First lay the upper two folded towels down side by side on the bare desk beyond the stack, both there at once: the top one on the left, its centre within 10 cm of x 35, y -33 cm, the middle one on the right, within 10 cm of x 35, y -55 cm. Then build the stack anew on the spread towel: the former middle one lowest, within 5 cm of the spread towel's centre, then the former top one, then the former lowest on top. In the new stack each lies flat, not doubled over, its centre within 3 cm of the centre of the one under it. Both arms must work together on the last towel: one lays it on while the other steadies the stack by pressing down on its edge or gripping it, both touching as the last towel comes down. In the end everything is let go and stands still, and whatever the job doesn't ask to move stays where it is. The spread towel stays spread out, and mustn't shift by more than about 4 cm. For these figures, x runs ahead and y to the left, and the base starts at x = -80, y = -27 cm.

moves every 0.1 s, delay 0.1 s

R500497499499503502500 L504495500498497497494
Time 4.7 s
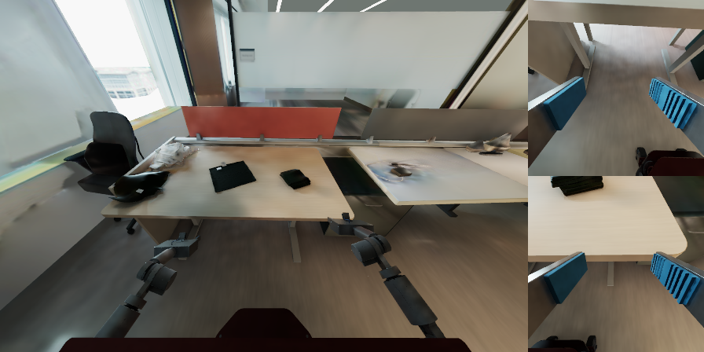C537 R599663375501564577600501498074e603628254 L407681359498567574600499503074e406631238 E500537

R498492500499506505500 L505491499497494495494
R497491500499506506500e507497506 L506490499497494495500
R496491500499505505500e511497506 L505492499496495495500
R499492500499506504493 L505491500496494495492
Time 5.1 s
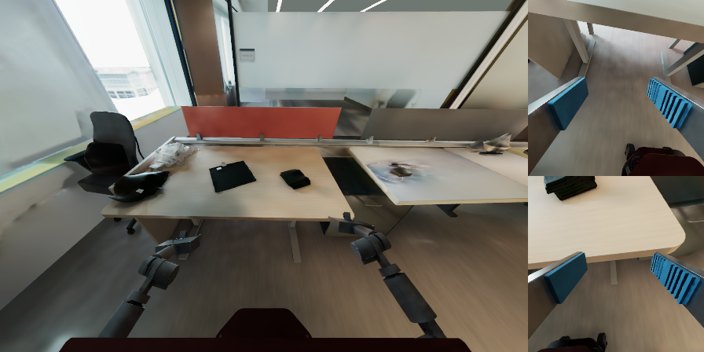C537 R600661374504567574599508487074e602627256 L410678359498571570599490512070e410631241 E500537

R498491500499507505493 L505490500496493495492
R496491500499506505500 L506489500496494495500
R497491500499505505500e498499506 L506491499497495495500
R498491500499506505495e498498506 L506491500497494495493
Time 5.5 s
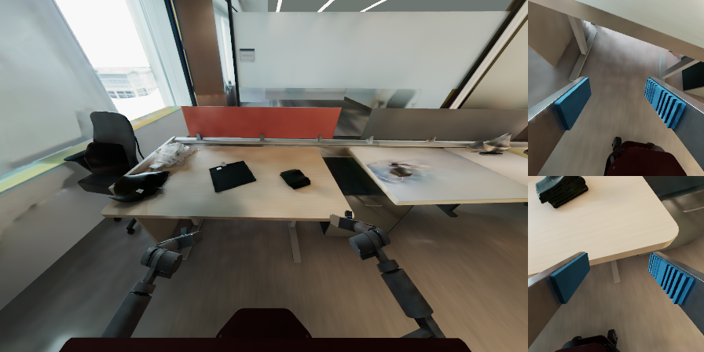C537 R599658373506569572596515477068e601627258 L414673358499575566596482522063e415631246 E500537

R498491500499506505500 L505490499496493495493e501498513
R497491500499506505500 L506489500496494495500e496498513
R497492500499506505500 L505491500496495496500
R497491500500506505500 L505491500497494495493
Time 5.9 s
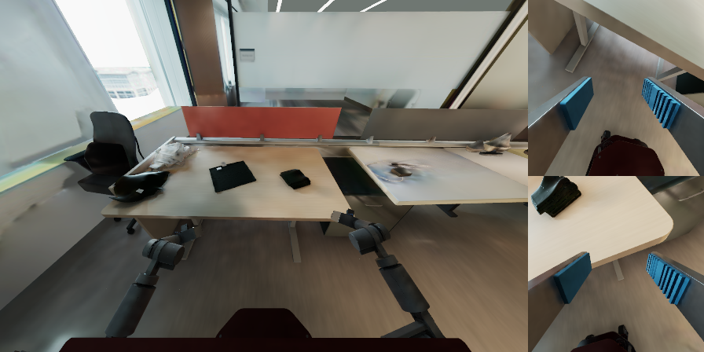C537 R599656373508572569592521466064e599626261 L418669358499579561591475533057e417630251 E500537

R498491500499506505500 L506490499497494494493
R498491499499506506500 L506490499496494494500e496497514
R498491500500506505500 L505491500496494495500e491497514
R497492500499506505493 L504490500496495496492
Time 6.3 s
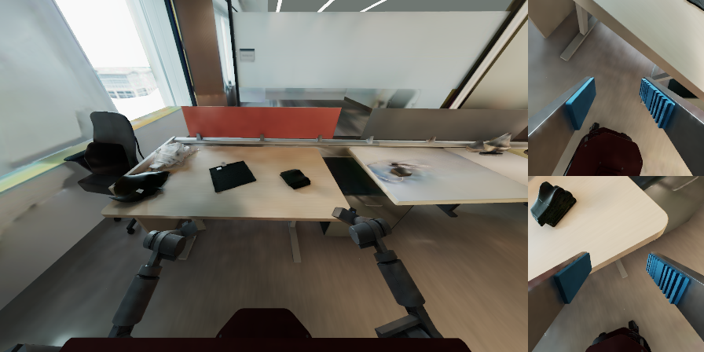C537 R599653372510574567586528457064e596625264 L421664358502582557584468544051e420628256 E500537

R497491500499506505493 L505489499497494495492
R498490500499506505500 L506490500497493495500
R498491500499506505500 L505492500496494495500e493496514
R498491501499506505500 L505490500496494495493e488496515
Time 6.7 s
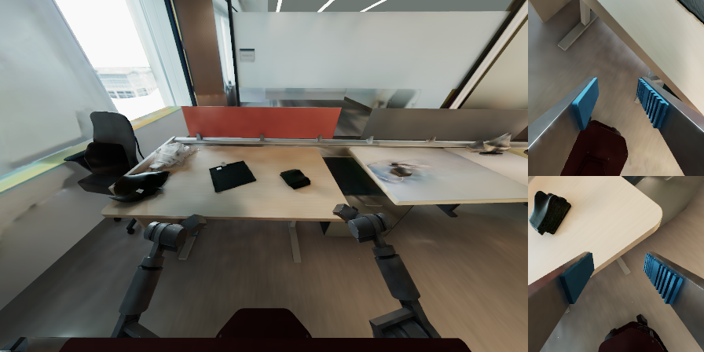C537 R599651371510577563578533447058e593624267 L425660358505585553576462553044e422627261 E500537

R498491500499506505500 L505490499496494496493
R498491500499506505500 L506489500497494495500
R498491500499506505500 L505490500497495495500e496495512
R498491500499506505493e503496508 L504491499496494495492e491495513
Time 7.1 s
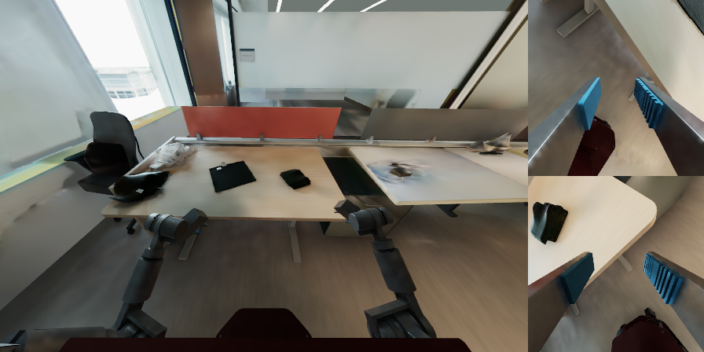C537 R599648370510579560570537439058e591622271 L429655357508587549567459562039e421624267 E500537

R499491500499506505493e504495508 L505490499496494495493
R499491500499506505500 L506490500497494495500
R498491501500506505500 L505491500497494495500
R498491501500506505500 L505491499496494495492e492494513
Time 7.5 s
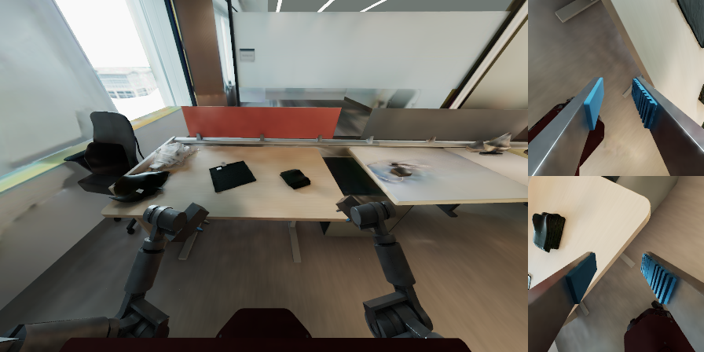C537 R599645370510582557560541431051e591620275 L432651357511588545557457570033e422622272 E500537

R498491500499507505500 L505490500496494495492e489494514
R498490500499507505500e503494509 L504489500497494495500
R499491500499506505500e506495508 L505490500497494495500
R500492500499505504493 L506491500496494495493e496493511
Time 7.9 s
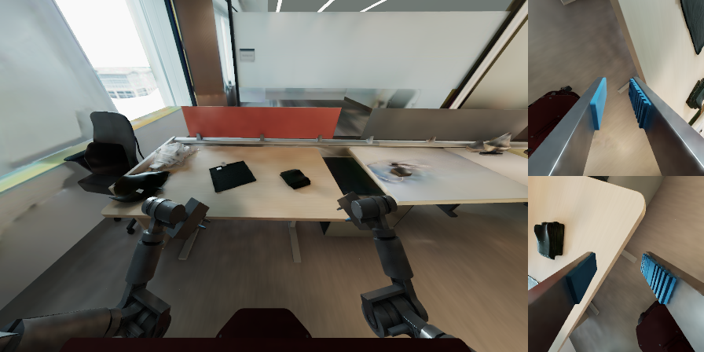C537 R599642369509584554548543424051e590618278 L436646357515590542546456577026e421619277 E500537

R499491500499506505493 L506490500496494494493e492493512
R498491500499507505500 L504490500497494495500
R498491500499506505500 L504491500497494495500
R498492500499506505495e504495507 L505491499496494495492
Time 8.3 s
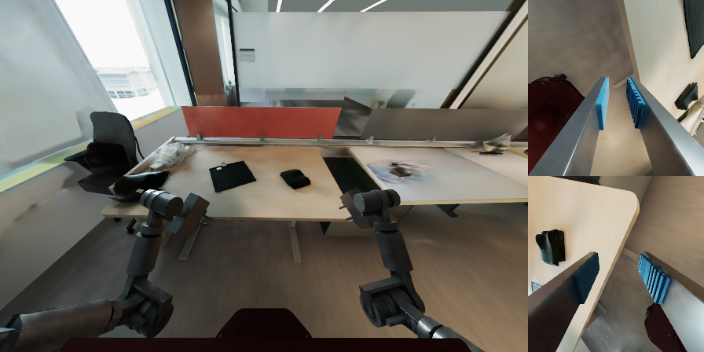C537 R599640368508586550537544418045e590616282 L439642356520590539534457583020e421616281 E500537

R499491500499506505495e505494507 L506490499496493495493e493493510
R499491500499506505500 L506490500496494495500e489494510
R499492501500506505500 L504491500497495496500
R499494501500503502500 L501495500499496497500
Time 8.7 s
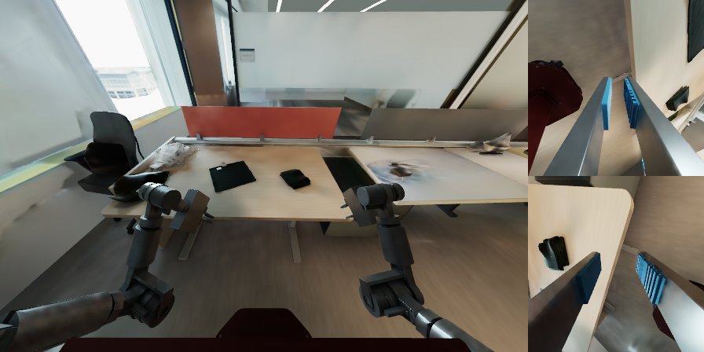C537 R599637367506588547524545414041e590613285 L443637356525590535522459589014e421614284 E500537

R499495501500503502500 L501496500498497498494
R499494501500504503500e505496504 L502494500497496497494e489496507
R499493500500504503500e506496505 L503493500498496496500e486496507
R500493500500504503500 L501495500498497497500
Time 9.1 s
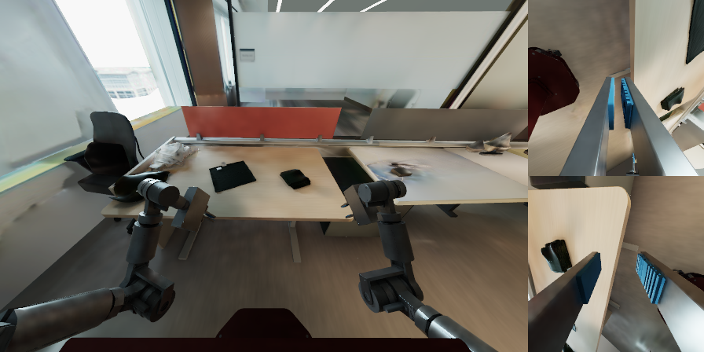C537 R598636367505589545517544412041e591612286 L445635356528590534515461591007e421612286 E500537

R499494501500503503500 L501495500498496498500
R499495501500503502500 L501495500498496498500
R499495501500502502500 L501497500498498498500e489498504
R499495501500502502493 L500498500499498499493e486498504
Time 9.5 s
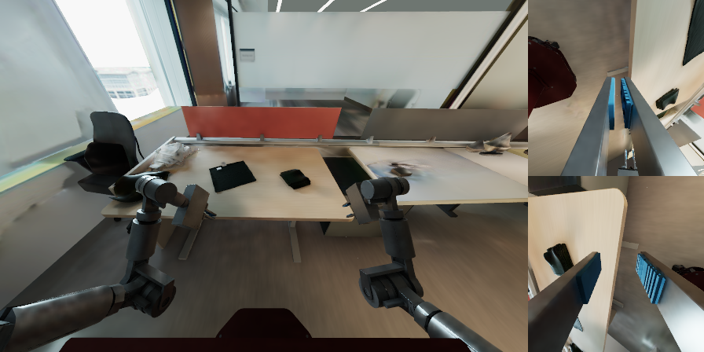C537 R599634366504590544511543411039e591610288 L447632355531589532508464593004e420611288 E500537

R499496501500502502493 L499498500499498499493
R499496501500502501500e507498502 L500497501499498499500
R499496501500502501500e508498502 L499497501499498499500
R499496501501501501500 L499498500499498499500e491498503
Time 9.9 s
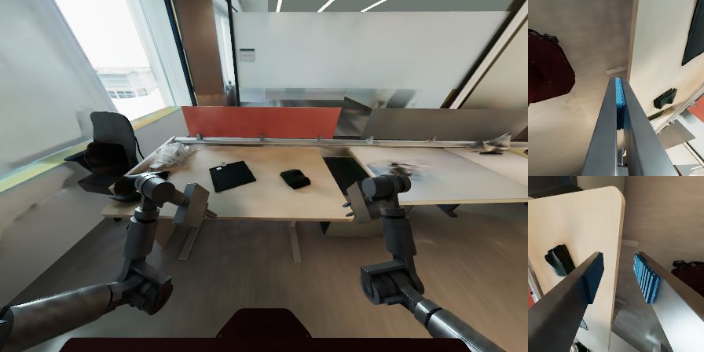C537 R598634366503590543507543410035e592610289 L448631356532589533505464593000e418610289 E500537

R499496501501502501500 L499498500499497499500e489498503
R499496501500502502500 L499498500499498499500
R499495501 L500498501499498499500
R499496501500501501500 L499498501499498499500
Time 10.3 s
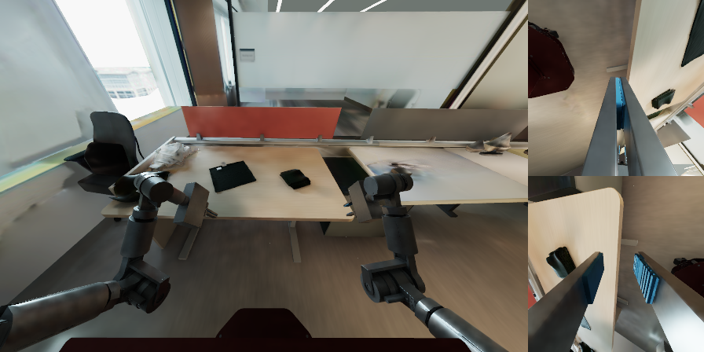C537 R599633366502591542504542409034e592609289 L450630355534588532501466594000e417609289 E500537

R499496501500502501500 L499498500499498499500e493497503
R499496501501502501500 L499498500498498499500e491497503
R499496501501502502500e506498501 L499498501499498499500
R499496501e507498502 L499498501
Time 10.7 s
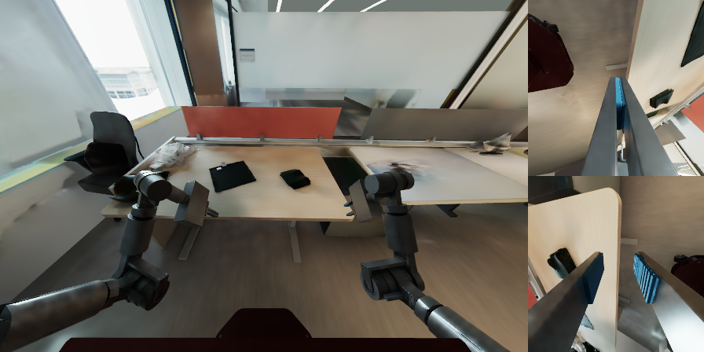C537 R598632365501591541499541409034e593608290 L451628355535588531497468595000e416609290 E500537

R500497502 L498500500
R499498502 L497500500
R499498501 L497501500
R499498501 L497501501
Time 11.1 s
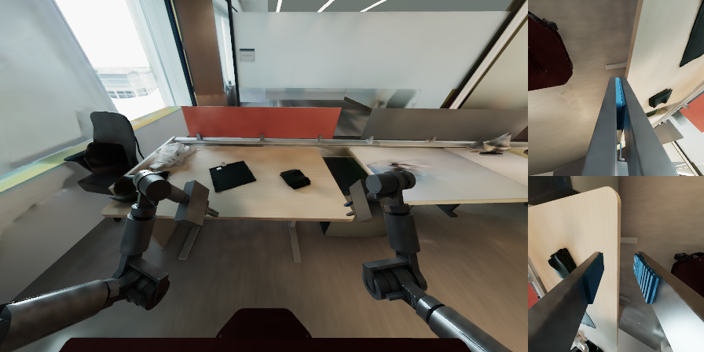C537 R598631366501591542499542409034e594608291 L451628355536588532497467594000e416608291 E500537

R499498502 L497501501
R500499501 L497501501
R500499501 L498501500
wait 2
B505501502
B510501505
B514502506
B517503506
B517503508
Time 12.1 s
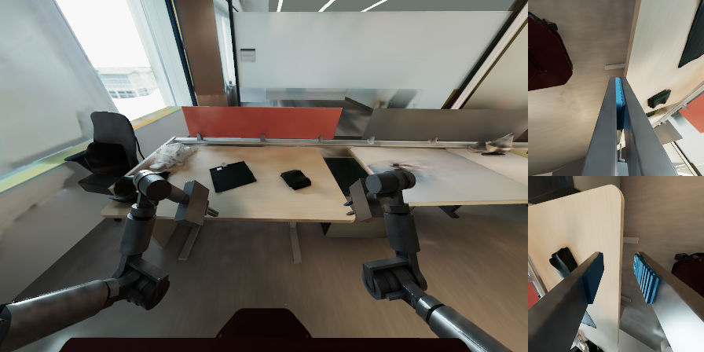C537 R592633366500591542500542409034e588610291 L444630355535588532496467594000e410611289 E500537

B518503508
B518503508
B518503508
B517503508
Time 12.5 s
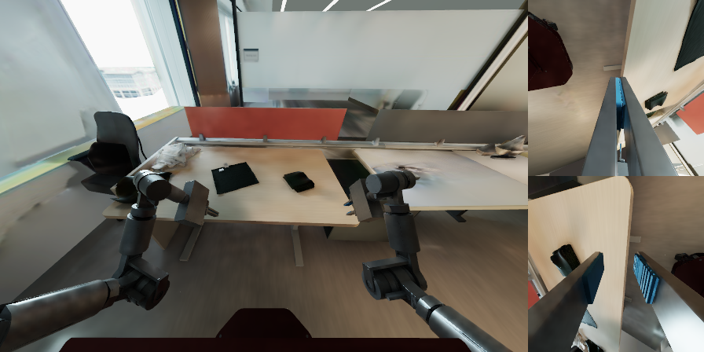C537 R594632364501591542498542409034e590609289 L447629354536588531497467594000e412609290 E500537

B517503508
B517503508
B517504508
B518504508
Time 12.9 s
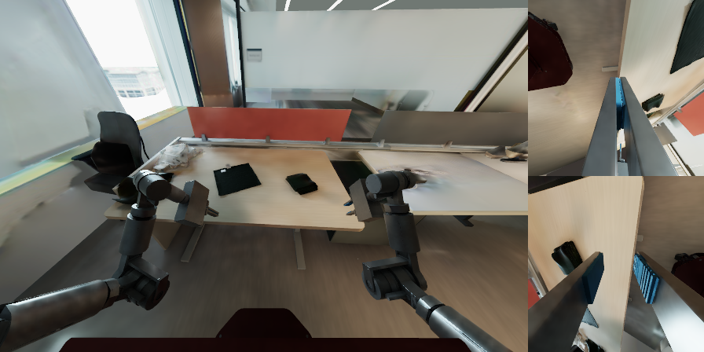C537 R596633363501591542499542409034e591609288 L448629353536588532497467594000e413610288 E500537

B518503508
B518503508
B518503508
B517503508
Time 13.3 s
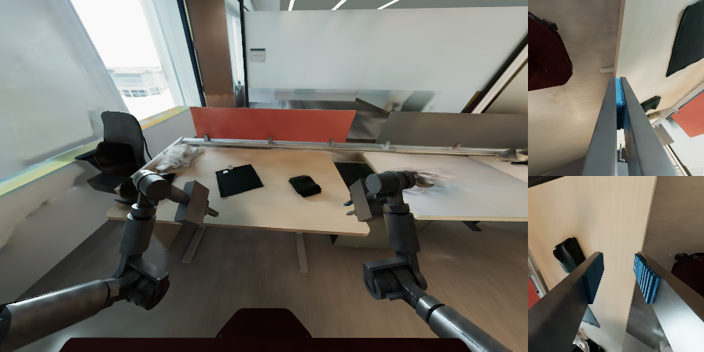C538 R595638360501591542499542409034e591615285 L448635350536588532497467594000e413616285 E500537

B517503508
B517503508
B517503508
B518503508
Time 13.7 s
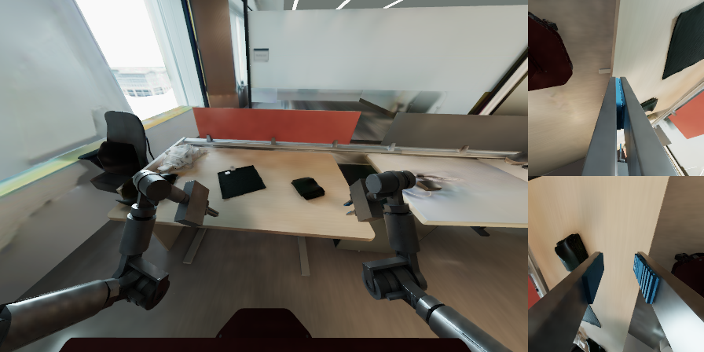C537 R602631366500591542500542409034e598607291 L455627355535588532496467594000e420608289 E500537

B518503508
B518503508
B518504508
B517504508
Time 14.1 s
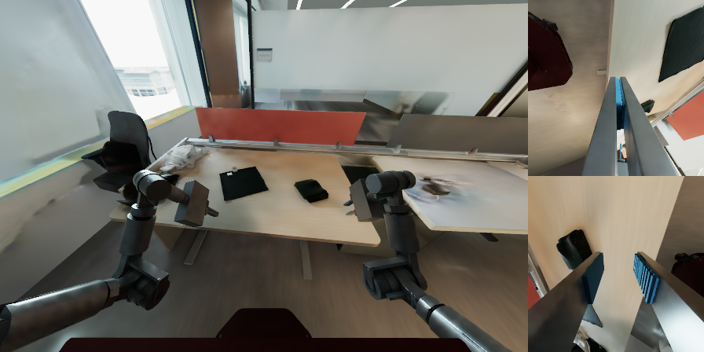C539 R594638361500591542500542409034e590615286 L447635350535588532496467594000e412615284 E500537

B517503508
B517503508
B518503508
B518503508
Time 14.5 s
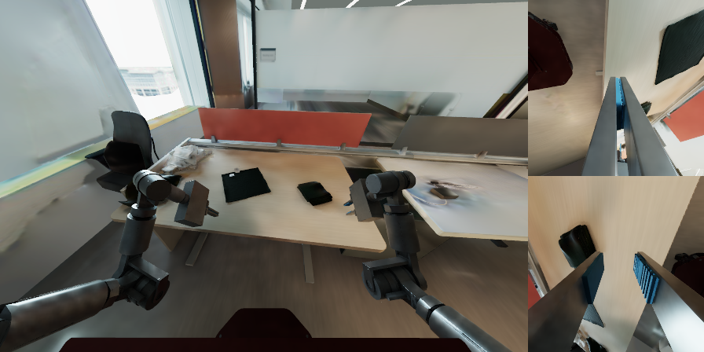C537 R595635365500591542500542409034e591611290 L447631353535588532496467594000e413612288 E500537

B518503508
B518503508
B517503508
B517503508
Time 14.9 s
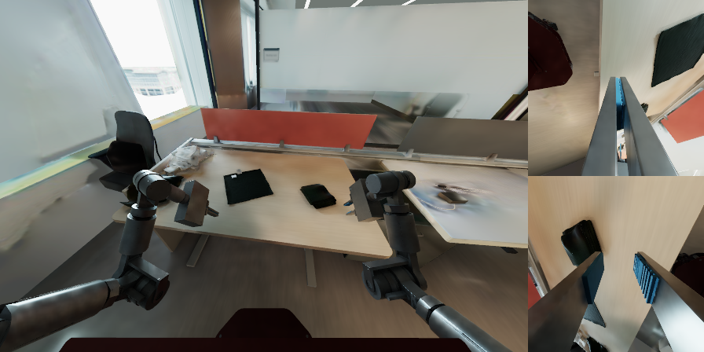C538 R599635358501591542498542409034e594612283 L452632349536588531498467594000e416613285 E500537

B517503508
B517503508
B518503508
B518503508
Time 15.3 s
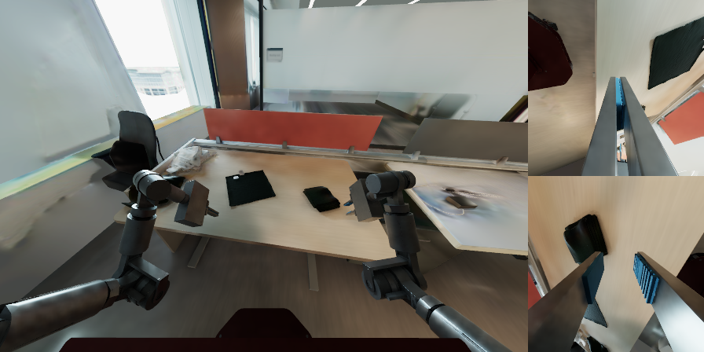C538 R594635362500591542499542409034e590612287 L447632351535588532496467594000e412612286 E500537

B518503507
B518504508
B517504508
B517503508
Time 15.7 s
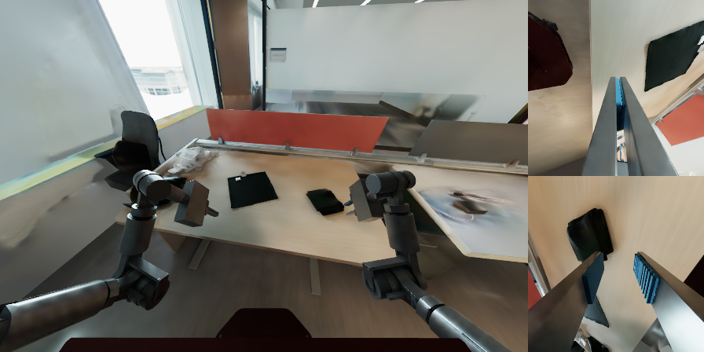C538 R596635362501591542499542409034e592612286 L449632352536588532497467594000e414612287 E500537

B517503508
B518503508
B518503508
B518503508
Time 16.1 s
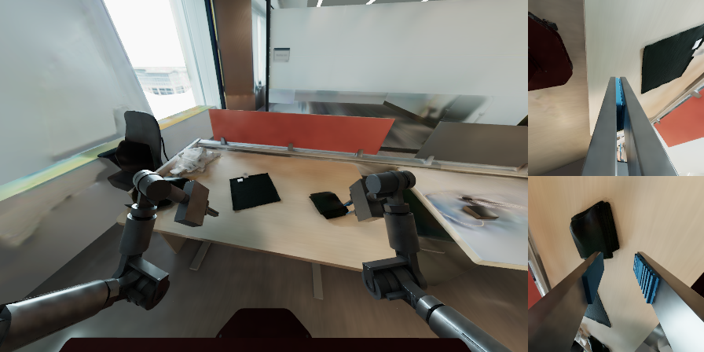C538 R593637361501591542498542409034e588614286 L445634352536588531498467594000e410614288 E500537

B518503508
B517503508
B517503508
B517503508
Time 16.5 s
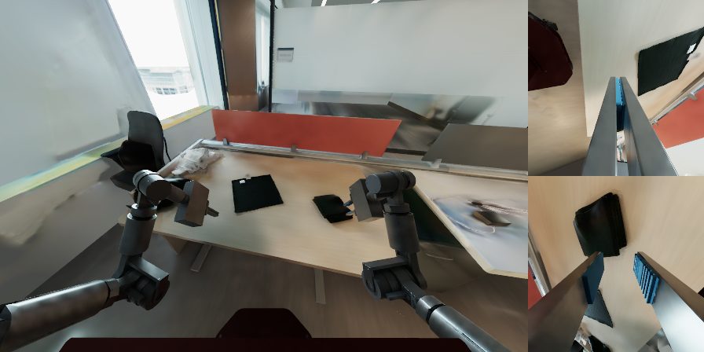C538 R590635361500591542499542409034e586611286 L443631351535588532496467594000e409612285 E500537

B518503508
B518503508
B518503508
B518503507
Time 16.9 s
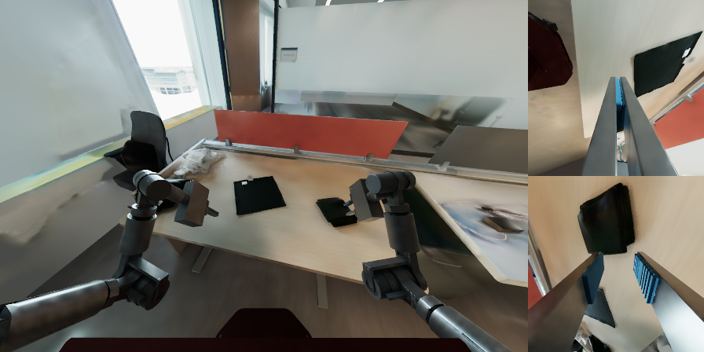C537 R598631360501591542498542409034e593608285 L451628351536588531498467594000e415609287 E500537

B517503508
B517503508
B517503508
B518503508
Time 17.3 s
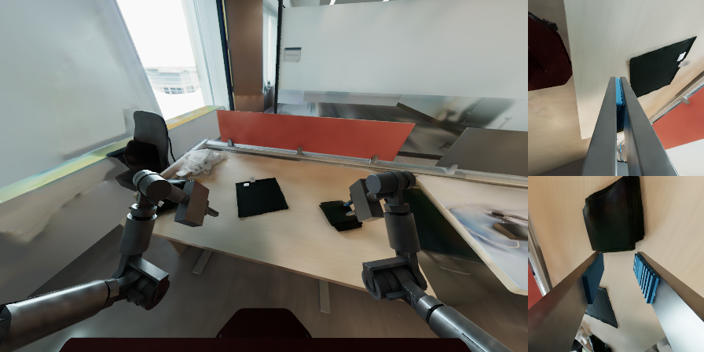C537 R595638363501591542499542409034e590615288 L447635353536588532497467594000e413615288 E500537

B518503508
B518503508
B518503508
B518503508
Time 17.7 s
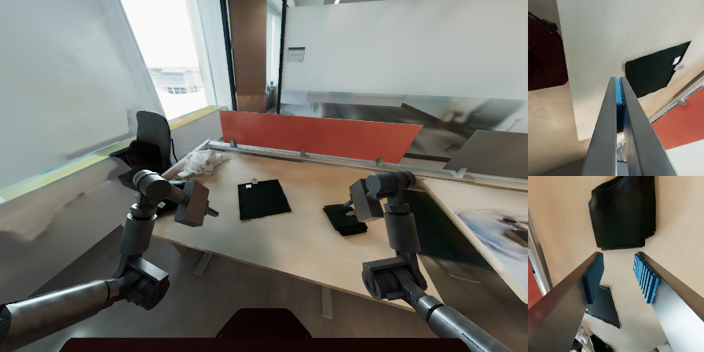C538 R597634362501591542499542409034e593611287 L450631352536588532497467594000e415611287 E500537

B518503508
B517504508
B517504508
B517503508
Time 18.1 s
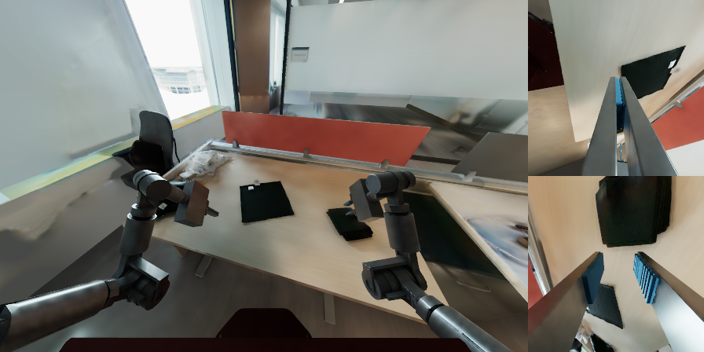C537 R597634366500591542500542409034e594611291 L450631354535588532495467594000e416611288 E500537

B518503507
B518503508
B518503508
B518503508
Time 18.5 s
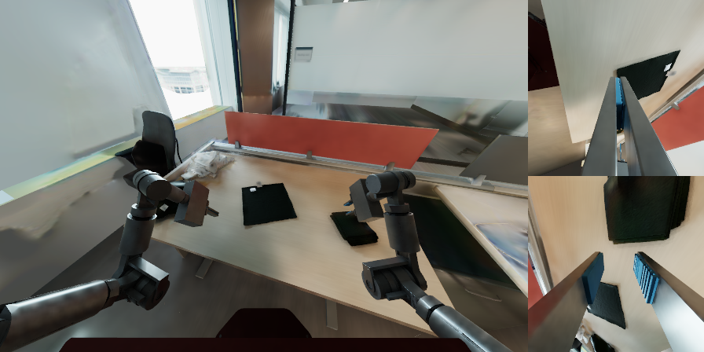C537 R593636362500591542500542409034e589613287 L445633350535588532496467594000e411613285 E500537

B517503508
B517503508
B517503508
B518503508
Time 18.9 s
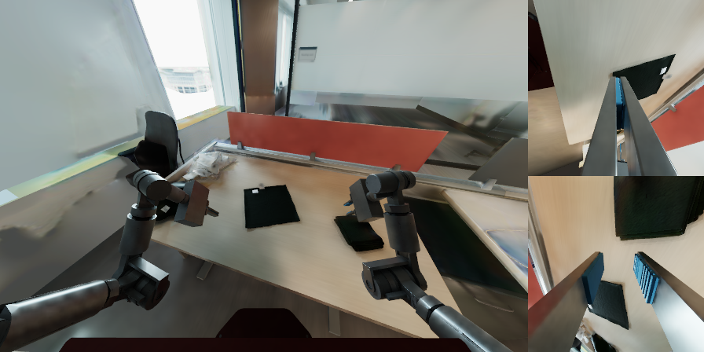C537 R595636363501591542499542409034e591613287 L448633352536588532497467594000e413613287 E500537

B518503508
B518503508
B518503508
B518503508
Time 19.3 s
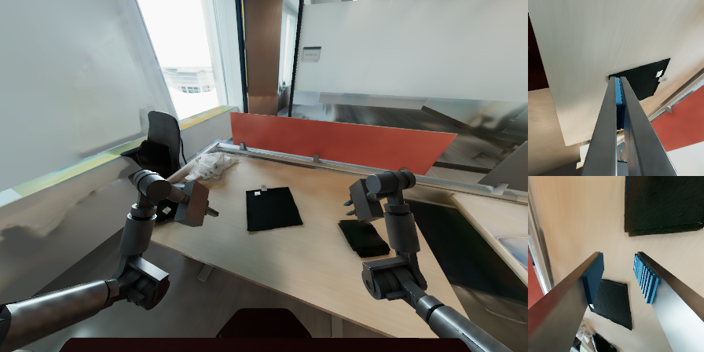C537 R594632362501591542498542409034e589609286 L447629353536588531498467594000e411609289 E500537

B518503508
B517503508
B517503508
B517503508
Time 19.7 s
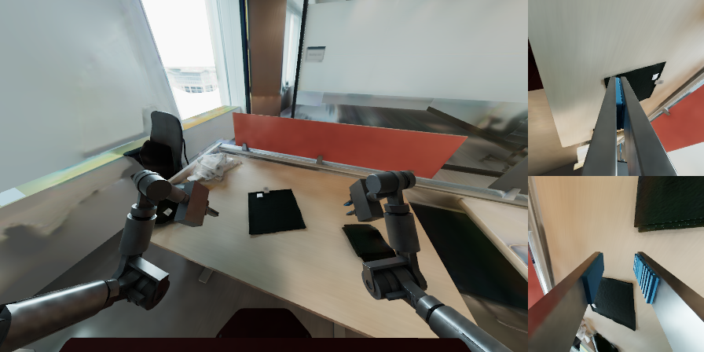C537 R594633362500591542499542409034e590610286 L447630351535588532496467594000e412610286 E500537

B518503507
B518503507
B518503508
B518503508
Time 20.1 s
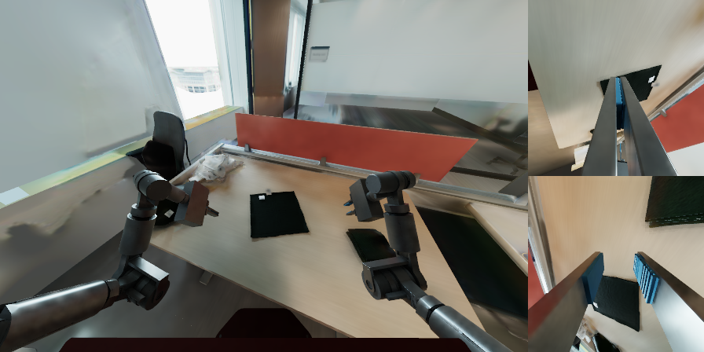C538 R597633363500591542499542409034e593610287 L449630351535588532496467594000e415610286 E500537

B517503508
B517503508
B517503508
B518503508
